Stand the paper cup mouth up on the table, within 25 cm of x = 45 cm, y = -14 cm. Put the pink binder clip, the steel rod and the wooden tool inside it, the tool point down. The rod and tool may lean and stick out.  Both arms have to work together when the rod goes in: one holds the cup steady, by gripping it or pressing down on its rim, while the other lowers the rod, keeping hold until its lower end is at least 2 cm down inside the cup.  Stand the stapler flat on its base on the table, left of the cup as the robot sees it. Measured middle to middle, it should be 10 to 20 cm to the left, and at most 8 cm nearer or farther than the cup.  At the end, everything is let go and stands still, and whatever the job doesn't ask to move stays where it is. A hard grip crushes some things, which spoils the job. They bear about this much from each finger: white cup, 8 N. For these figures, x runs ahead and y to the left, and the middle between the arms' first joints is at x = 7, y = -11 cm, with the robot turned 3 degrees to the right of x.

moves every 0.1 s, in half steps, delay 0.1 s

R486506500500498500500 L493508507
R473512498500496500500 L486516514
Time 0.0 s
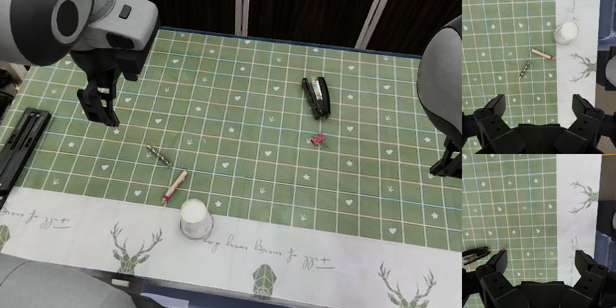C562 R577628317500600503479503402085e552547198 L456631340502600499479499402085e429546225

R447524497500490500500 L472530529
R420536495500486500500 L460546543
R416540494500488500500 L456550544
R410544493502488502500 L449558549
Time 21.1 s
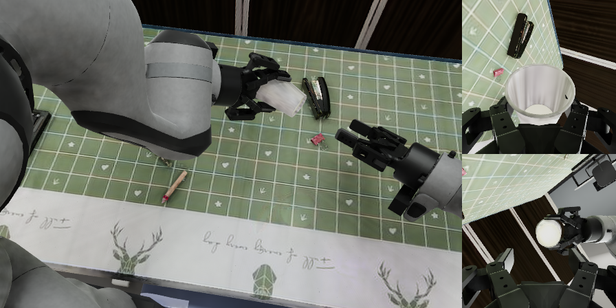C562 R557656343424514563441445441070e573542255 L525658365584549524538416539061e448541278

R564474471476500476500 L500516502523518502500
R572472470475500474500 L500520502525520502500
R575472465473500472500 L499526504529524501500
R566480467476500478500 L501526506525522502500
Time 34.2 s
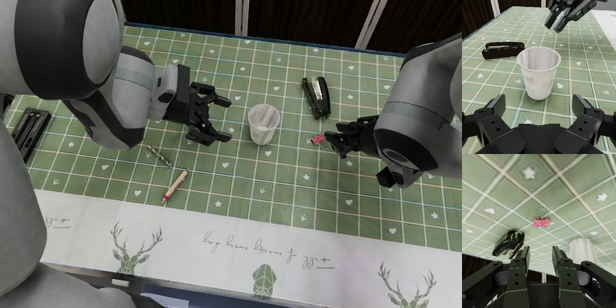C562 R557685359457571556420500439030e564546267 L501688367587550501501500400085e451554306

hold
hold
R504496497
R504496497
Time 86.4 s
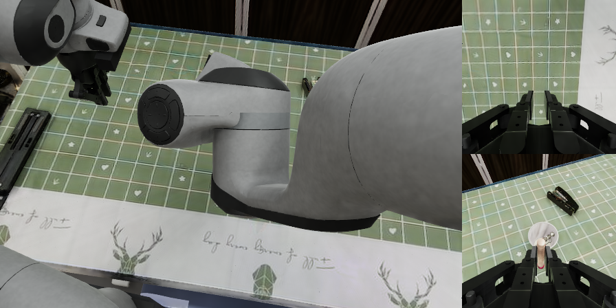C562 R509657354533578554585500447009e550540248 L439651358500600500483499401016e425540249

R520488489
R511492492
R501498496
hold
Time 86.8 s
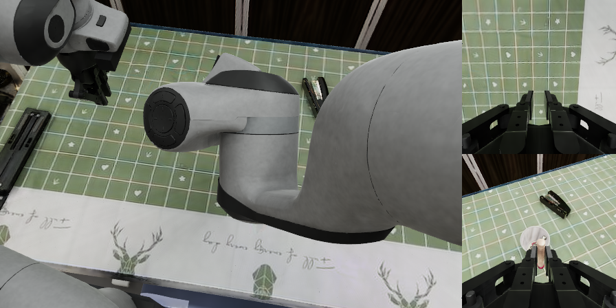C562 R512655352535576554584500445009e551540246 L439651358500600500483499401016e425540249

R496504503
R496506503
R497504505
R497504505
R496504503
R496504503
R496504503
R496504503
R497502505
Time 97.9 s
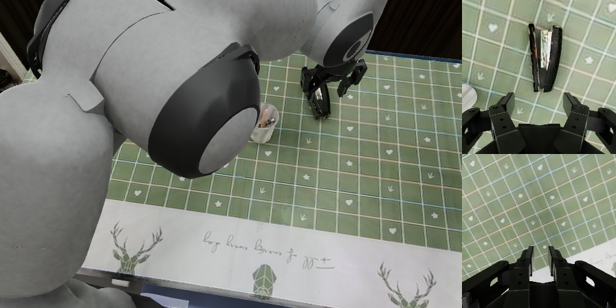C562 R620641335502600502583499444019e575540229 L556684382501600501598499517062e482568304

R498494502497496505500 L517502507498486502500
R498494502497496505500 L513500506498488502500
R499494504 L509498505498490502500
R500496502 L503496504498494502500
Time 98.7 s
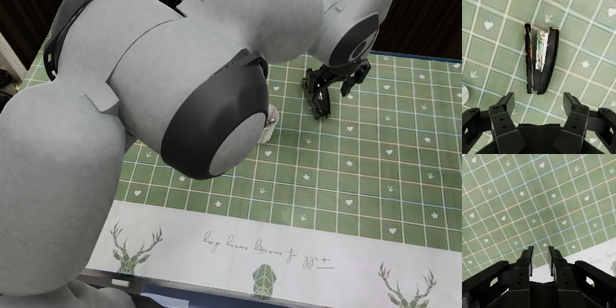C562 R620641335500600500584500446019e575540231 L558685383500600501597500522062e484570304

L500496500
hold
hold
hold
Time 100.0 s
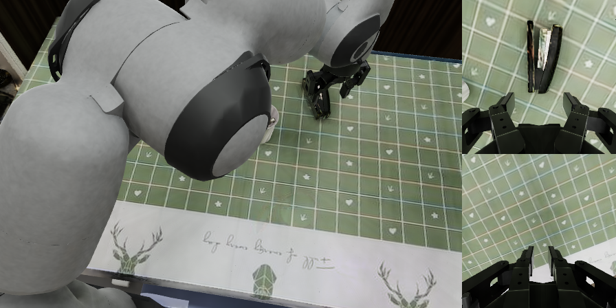C562 R620641335500600500584500446019e575540231 L558688381498600499597502524062e485572305

L500586488
L501574494
L500560498
L502538502
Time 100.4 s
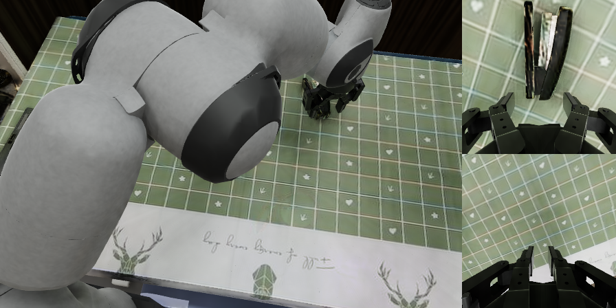C562 R620640335500600500584500446019e575540231 L557700379498600499597503524062e488576306

L502522502
L505508503503500495500
L505502503503500495500
L505500503503502495500
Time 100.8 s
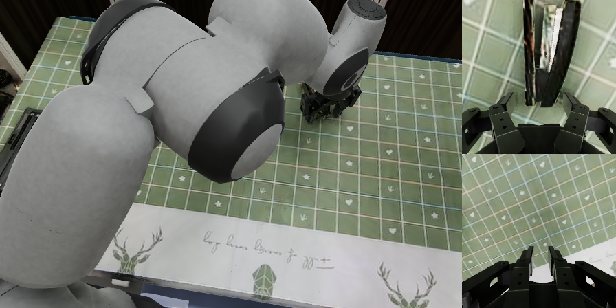C562 R620641335500600500584500446019e575540231 L557703379498600498597503524062e489578307

L505500503
R485500507500498502540 L505500503503502495460
R470500513501498506540 L505500503503502495460
R443502522502494512540 L502492502501502496460
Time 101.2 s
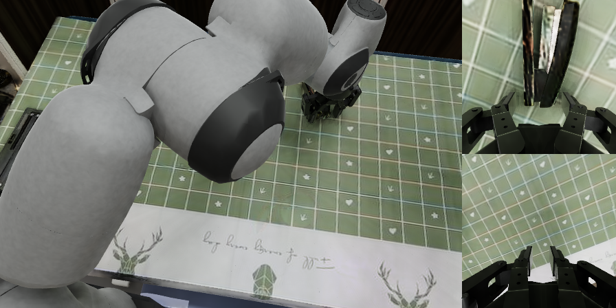C562 R619641335500600500584500446032e575540231 L558703380499600499597501524049e489578307

R420504531503492516534 L500486498502502498460
R412504533503490518524 L497482496500502498460
R406506534503488518515 L495464495500502498464
R406506534501488518505 L493446495500502498464
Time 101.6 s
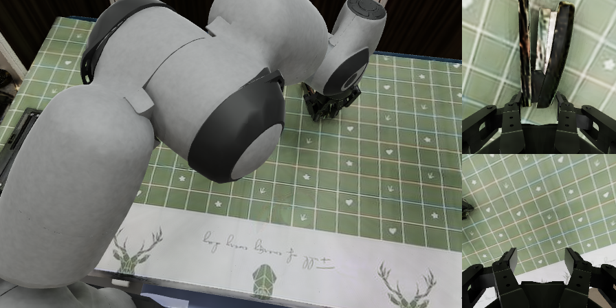C562 R608641340492600502585508448066e574540232 L558702380499600500597501524036e489577307

R404506534501488520500 L493428495499502496464
R429506526500490514500 L489434492
R431506525500490514500 L475426486497504494490
R428508528500488514500 L462422478495508493490
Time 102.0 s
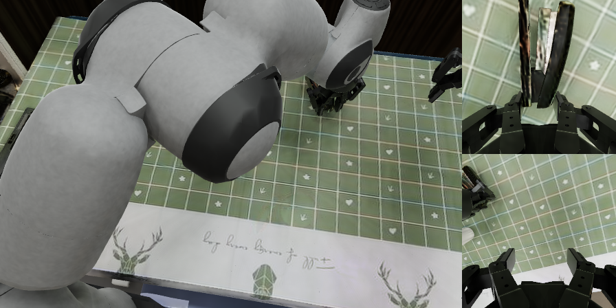C562 R595641344484599503586516452066e574540233 L560696381502600502597497524036e487574306

R416510534503488518500 L451414476494510491490
R434510529500490514500 L456426477494508491490
R432512531502490512500 L451420472494510487490
R429512534502490514500 L446418466495514483490
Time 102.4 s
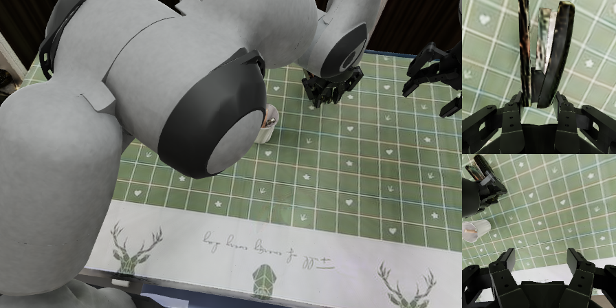C562 R584642347476597503587523456066e574539235 L556687381507600500597493522036e481567304

R417512540505488515500 L439412463494516479490
R437512537504490512500 L446426468497514482490
R436512541504490510500 L442426467499514480490
R432512546506490511500 L440426465498514478490
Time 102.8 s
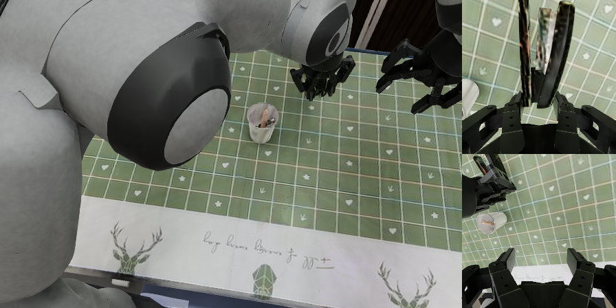C562 R572642349468595503586531460066e572539237 L550678380515599497597485517036e473559301

R422510553508490513500 L435424462500516476490
R439510548508492509500 L444438465501514482490
R437512551508492509500 L435446464501514482490
R433512551508492511500 L431454461503514479490
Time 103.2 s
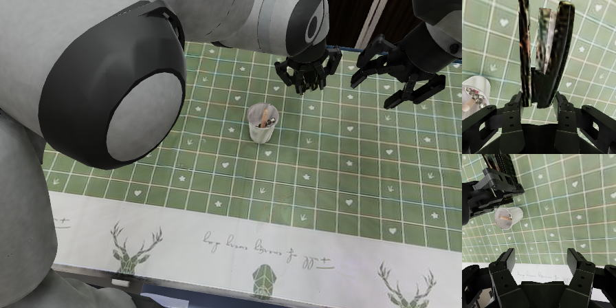C562 R561643353460592503585538464066e570539241 L542670378525597495596475513036e465553297

R422512555508490513500 L422460458502516475490
R441512550507492507500 L433468464503514481490
R437514551509492507500 L423474462505514481490
R432516554510492509500 L421478460505514481490
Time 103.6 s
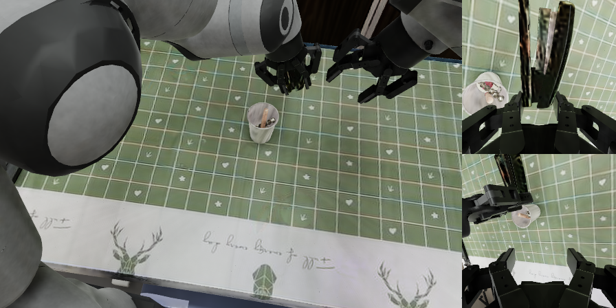C562 R550643356454589504584545468066e568539245 L533667375535593493593465509036e459549293

R420514558510492513500 L412480456506516477490
R437514551510494509500 L429482461505512483490
R436516553509494507500 L425480462505512481490
R430516554510492509500 L424478460505514479490
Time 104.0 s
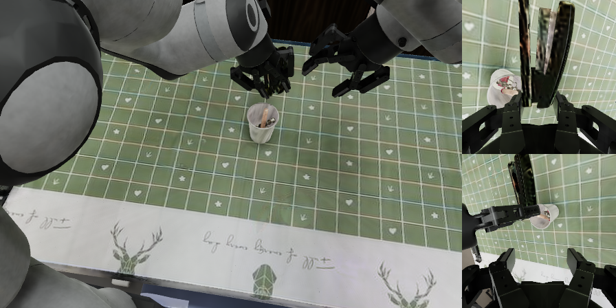C562 R539643360447585505581552472066e564540249 L522667373544589493590456505036e453545289

R418516556512492512500 L418478455506516475490
R437516551510494509500 L432478458503514481490
R433518551509494507500 L428474457503514481490
R430518554511492508500 L428470455504516477490
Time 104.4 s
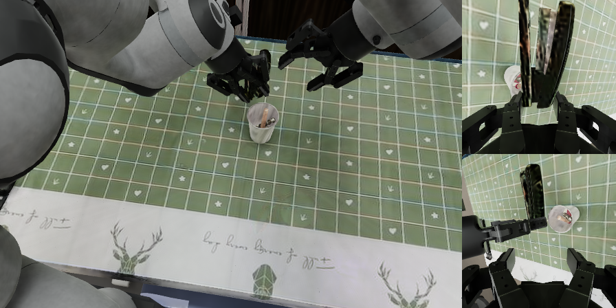C562 R528644364441580505577559477066e560541254 L511667370552585492585448501036e449543286

R418518556512492510500 L424466454504516473490
R435518549510494509500 L437470460504514477490
R437520547509494507500 L441468461505512479490
R445518546509494507500 L451466463505512481490
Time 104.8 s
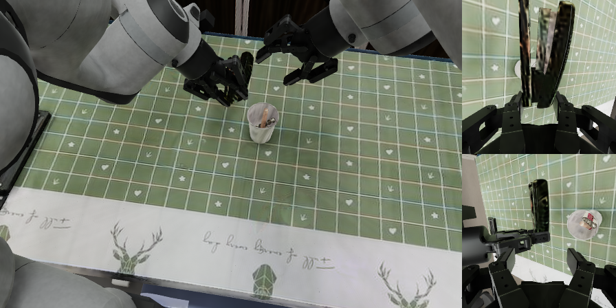C562 R518644368435576506574565481066e556542258 L501666367560580491580440496036e445542283

R447516545509494507500 L459466462505512481490
R450514541509494505500 L464466465503512481490
R457514537507496505500 L469468469503510483490
R465514532507496503500 L477470471504510485490
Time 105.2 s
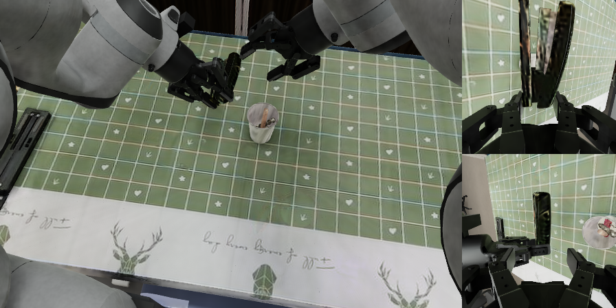C562 R511644371432573507572568484066e553543261 L494664365564576490576435493036e442541280

R470514529507496503500 L484472474504508487490
R474514529506496501500 L488474474502508489490
R476514526504496501500 L488474474502508489490
R476514526504496501500 L488474476502508489490
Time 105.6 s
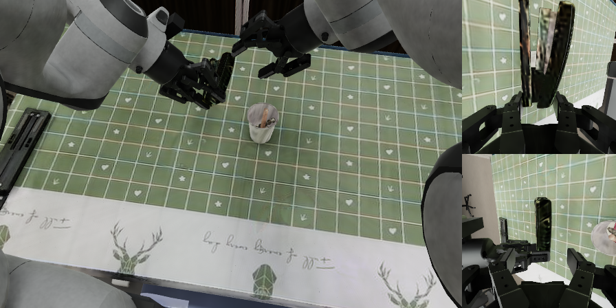C562 R508645373431572508570570486066e552544263 L491664364566574490574433492036e441541280

R474514527505496503500 L486474476502508489490
R478514524 L488476478502508489490
R483512521 L492476477503506491490
R489512518 L498478478503506491490
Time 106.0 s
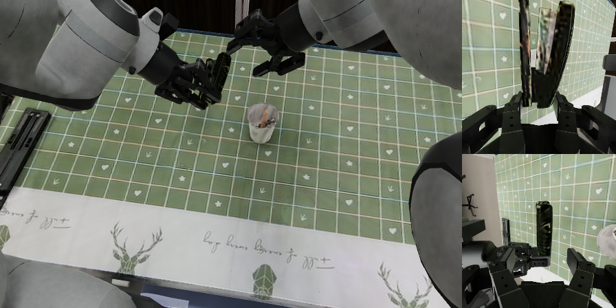C562 R505645374430571508570571487066e551544264 L489663364568573489572431491036e441541279

R491510518 L503478479503506493490
R490510516 L503478479503506493490
R492510515 L503478481503506493490
R492512513 L501480484501504494490
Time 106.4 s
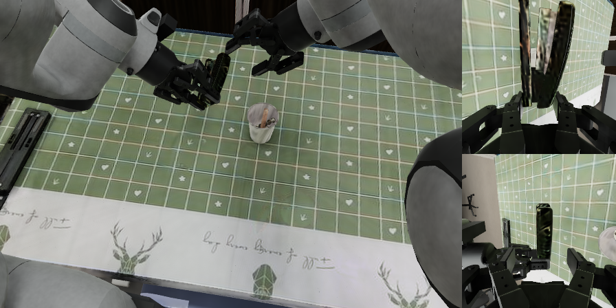C562 R505645375430570508569571488066e550545265 L489662362569572489571430490036e440540278

R493510509 L500486488
R497506505 L499492494
hold
hold
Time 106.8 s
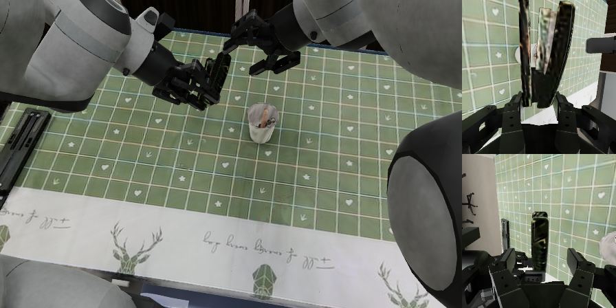C562 R504647377430571508570571488066e549546267 L489660361570570488569429489036e440540276

R504494497 L502504502
R504494497 L502504502
R501496496 L502504502
R501496496 L503504504
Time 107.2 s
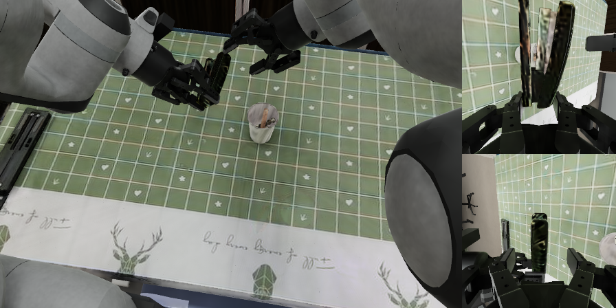C562 R504647377430571508570571488066e549546267 L489660361570570488569429489036e439540276

R499496496 L503504504
R499496496 L503504504
R499496496 L503504504
R499498496 L501504504
R501498496 L501504504
R501498496 L501504504
R501500496 L501502504
R501502496 L501502504
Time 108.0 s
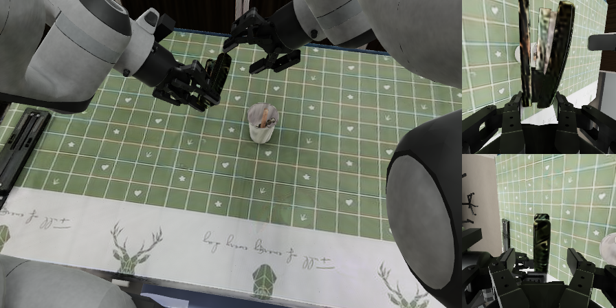C562 R504646377429570508570571489066e549546267 L489660360570570488569429489036e440540276

R501502496 L501500506
R501502496 L501500506
L501500504
hold
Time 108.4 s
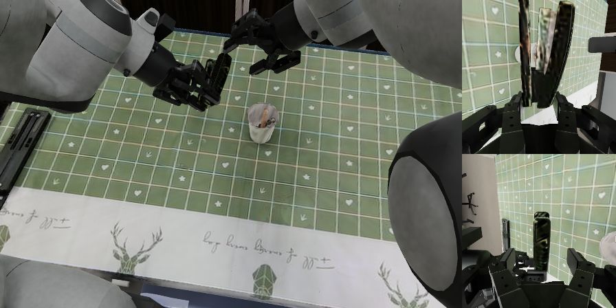C562 R504646376429570508569571488066e549546266 L489660361570570488569429489036e440540276

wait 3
R492508503
R485518505
R464538506
R447556511
R436572515
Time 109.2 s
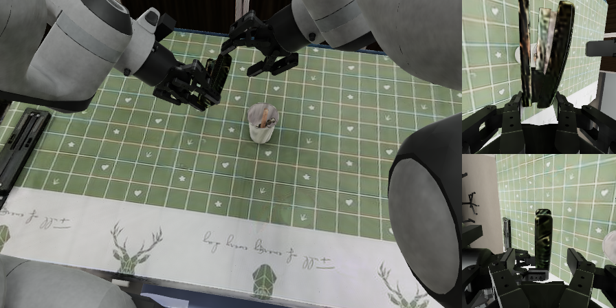C562 R501648375428569507568572488066e548546267 L489660361570570488569429489036e440540277

R433584521503502495500
R443578525503502493500
R452568528503502493500
R467548532505502495500
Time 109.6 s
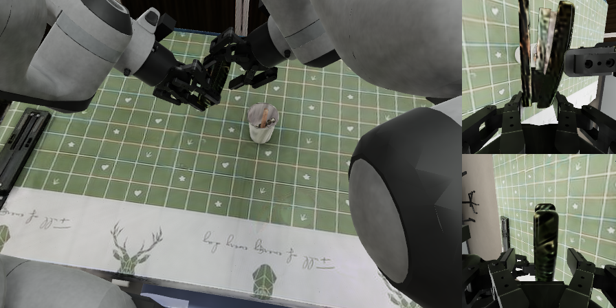C562 R492657374429570506569571487066e544549271 L489660361570570488569429489036e440540277

R477534532506502497500
R487524531506502497500
R492518528506502497500
R496514527506502497500
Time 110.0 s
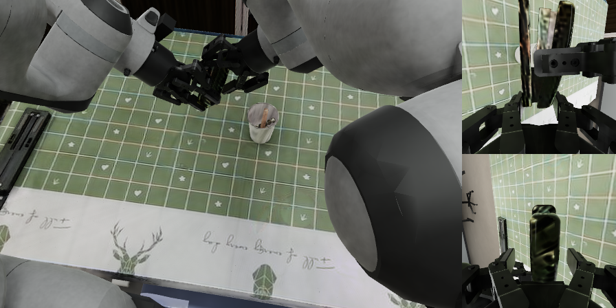C562 R490660375429570506569571487066e541550273 L489660361570570488569429489036e440540277

R496514525
R496514525504502497460
R496514525504502497460
R495514521504500497460
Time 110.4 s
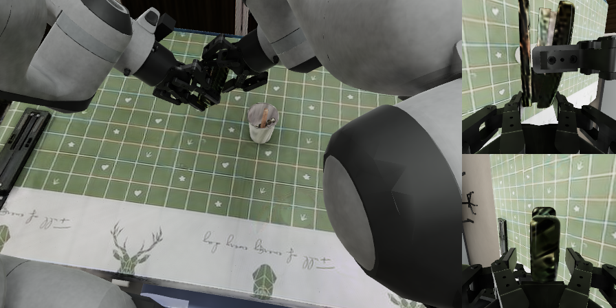C562 R490660376429570507569571488052e541551273 L489660361570570488570429489036e440540277

R496512515502500498460
R497508509502500498460
R501502504500500500468
R500498502500500500472 L501496496
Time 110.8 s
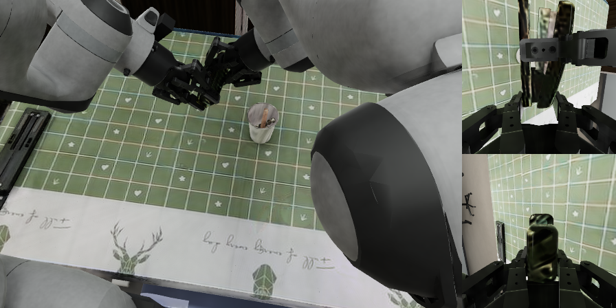C562 R489662378430571508570571488028e540552275 L489661361570571489570429489036e440540277

R502498502500500500472 L503496495
R502498502500500500472 L503496495
L503496495
L503496495
L503496495
L503496495
L503496495500502500520
L503496495500502500520
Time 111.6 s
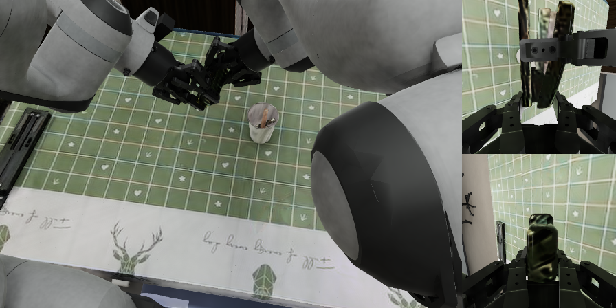C562 R489662378430571508570571488028e540552275 L489661361570571489570429489036e440540277

L503496495500502500520
L500496498500500500513
R499498496 L496498501
R499496494 L492498501
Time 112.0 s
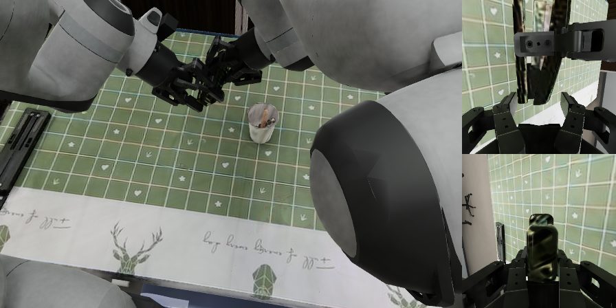C562 R489662379430571508570571488028e540552275 L490660361570571488570429488056e440540277

R499496494 L492500501
R499496494 L494500501
R499496494 L494502499
R499496494 L496502499
R499496494 L496502499
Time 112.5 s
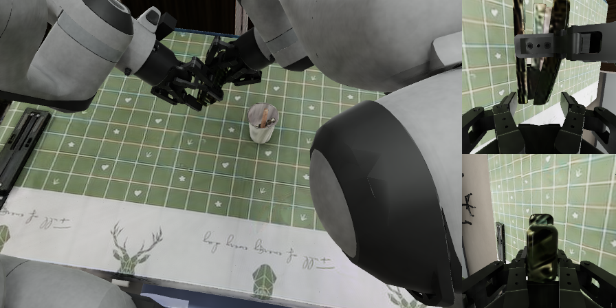C562 R489662379430571508570571488028e540552275 L489660361570571489570429488056e440540276

R501496494
R501496496 L491494493
R501496496 L482484489
R501496496 L460466480
R501498494 L443450471
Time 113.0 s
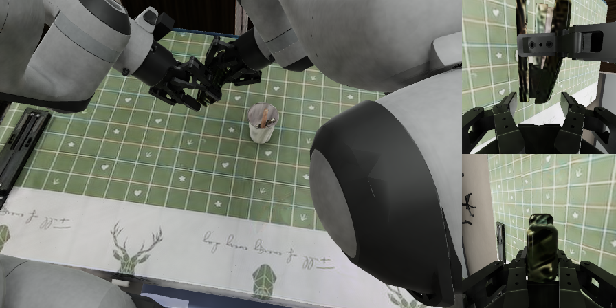C562 R489662379430571508570571488028e540552275 L488659361570570489569429489056e439540274

R501498494 L443452473
R501500494 L431452477501502508500
R501500494 L424458480503502516500
R501500496 L427464486503502518500
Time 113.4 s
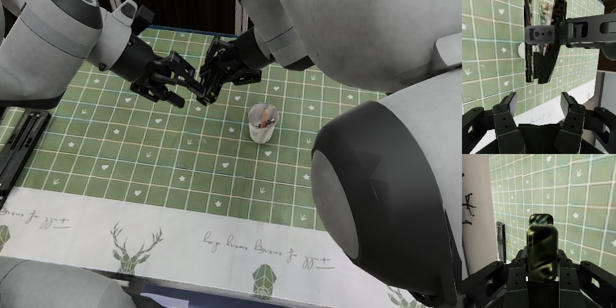C562 R489662378430571508570571489028e540552275 L478652358569572489571430489056e436539267

R499506496499500496490 L418472495504502524500
R498510498499500492490 L411478502503500528500
R496514499498500490490 L404482510503500532500
R494512501499502492490 L431488509502500524500
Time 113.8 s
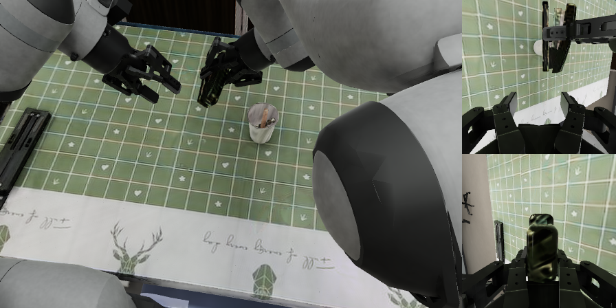C562 R489662377431572507571569489028e540552275 L466649358560579491578439487056e435538260

R490522504499502484490 L428486518504502526500
R491534506500504476490 L423488523503502530500
R489544508499504470490 L408488529504502536500
R487538508500504476490 L428488528505500528500
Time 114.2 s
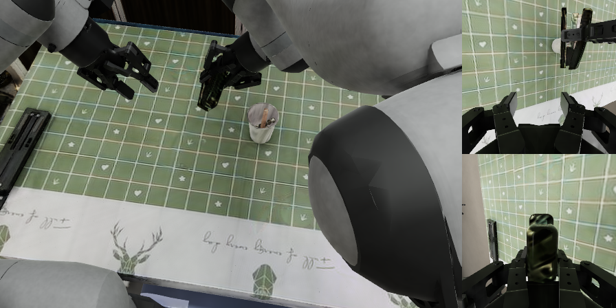C562 R489664376437577506577563488028e539552274 L455647359550586491585450486056e435538258

R486544510499502472490 L424488529505500528500
R490552514499502468490 L420488529505500532500
R491558518500504464490 L406488532506500536500
R490548524501504471490 L426488530507500529500
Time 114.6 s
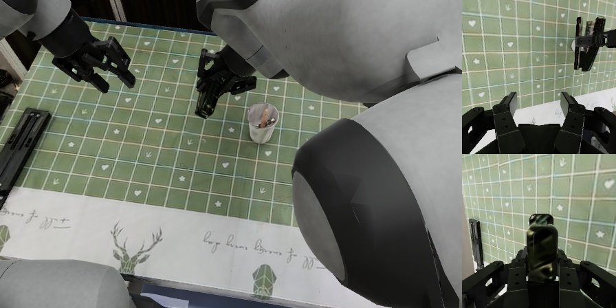C562 R488669374448585503584552487028e536553274 L444646361538592493591461485056e435538257

R488550526501504471490 L424488533507500529500
R488552528501504467490 L419488536507500533500
R490556528500504464490 L407488538508500537500
R490546528501502471490 L429490534507500529500
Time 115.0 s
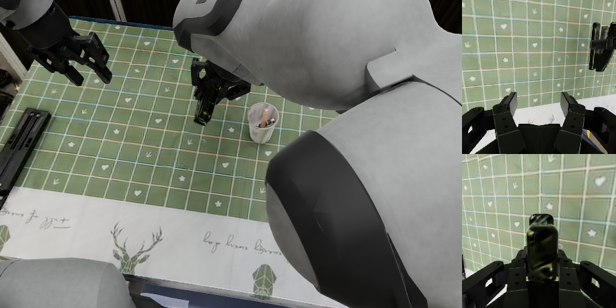C562 R487675374460592502591540486028e531555274 L432644363525597495595474485056e435538256

R486550529503502469490 L427488534507500529500
R486554529502502465490 L421488537507502533500
R488556528502502463490 L415488538508502535500
R482568527501502457490 L423488537507502531500
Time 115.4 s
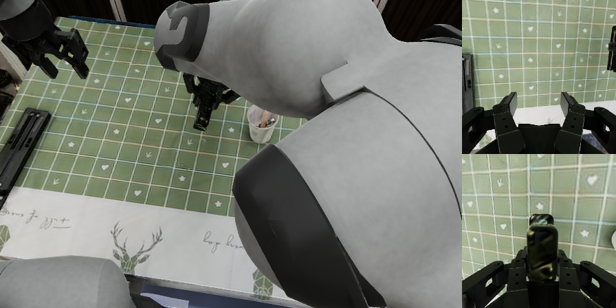C562 R485680373474597500596526486028e525559275 L421642365512599497598488484056e436538256

R480578526500502453490 L433492535506500527500
R482588525501502457490 L457496531505500519500
R486588525500500465490 L474500529504502513500
R490578524500500474490 L486502527502502510500
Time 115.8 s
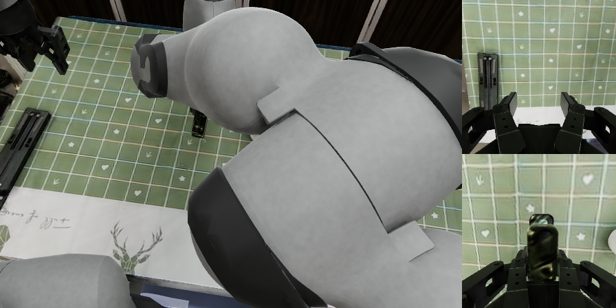C562 R483689373492600500599508485028e517565277 L414640367504600499599496485056e436538256

R498564525499500482490 L490504526501502508500
R500550524500500488490 L492504526501502508500
R500540522501500492490 L492504526501502506500
R497534521 L494504523
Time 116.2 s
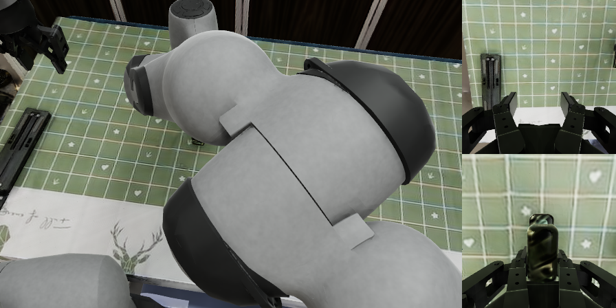C562 R483697374498600499599501485028e512571279 L413640368502600500599498484056e436538257

R497528519 L495504517
R495528519 L496504511
R495530519 L497502505
R495532519
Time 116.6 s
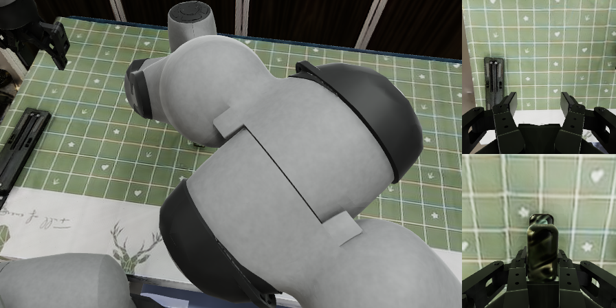C562 R483699374500600499599500486028e511572280 L413641370500600499599500483056e436538260

R493530519
R493530519 L501498496
R491526520 L501498496
R491522520 L501498496
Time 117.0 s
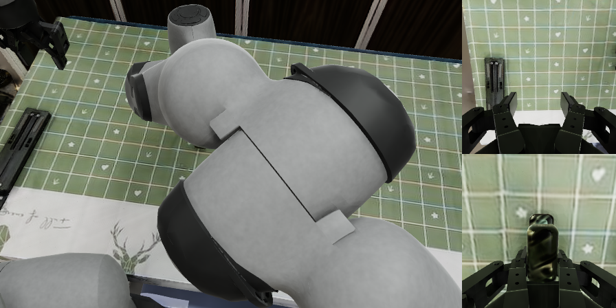C562 R484701374501600499599499486028e511574280 L412641370500600499599500483056e436538260

R491520520 L501498496
R489518520 L501498496
R491516518 L501498496
R492514513 L501498496
